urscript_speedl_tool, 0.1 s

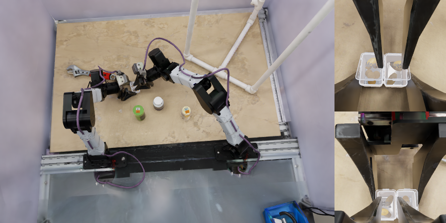R -160 1162 454, -88 35 -31, -33 2 94, 18. L -177 1194 458, 88 36 31, 34 -2 -94, 55. Camera 1215, -1 96 27, 100 1 0

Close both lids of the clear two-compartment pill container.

speedl(in_tool([-0.004, -0.002, 0.002, 0.00, 0.00, 0.00]), a=5) # right
rq_move(202) # right
speedl(in_tool([0.000, 0.000, 0.000, 0.00, 0.00, 0.00]), a=5) # left
rq_move(106) # left
